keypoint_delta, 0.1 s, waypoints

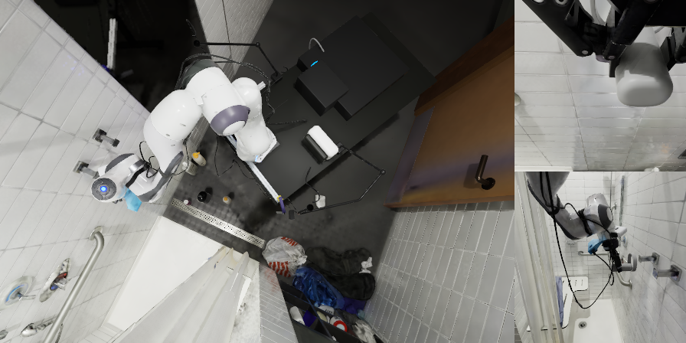R -562 1061 124, -31 94 13, 42 1 91, 39. Camera 1770, 0 98 18, 100 0 0

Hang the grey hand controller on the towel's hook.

R495503497515500538483499468
